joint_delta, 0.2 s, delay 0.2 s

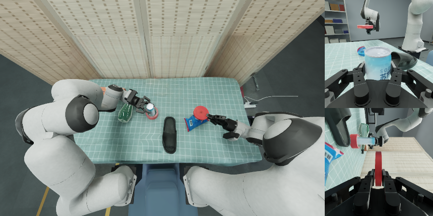R joints -33 18 -17 -144 69 78 61, 374 -314 195, 43 90 0, 0 0 100, 15. L joints 15 37 -10 -114 -56 88 107, 455 71 128, -39 -91 -16, -92 40 1, 49. Camera 150 -21 876, 38 1 -92, 1 -100 -1

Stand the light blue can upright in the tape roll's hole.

R500500500500500500500486 L495524501507500518516460
